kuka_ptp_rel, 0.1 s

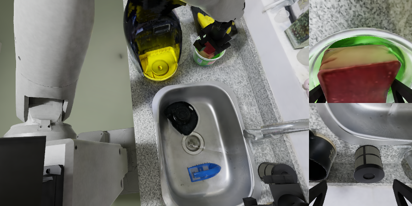R joints 30 -172 -18 102 -5 28 21, 637 -124 323, 35 0 -94, -1 100 -1, 88. L joints -36 164 -17 -91 7 -46 8, 594 468 247, 4 3 -100, -46 89 1, 83. Torso joints -446. Base. Camera 284 56 840, 4 29 -96, 99 -12 0

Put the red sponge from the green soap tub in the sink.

R: GRIP(90.0)
L: GRIP(82.5)
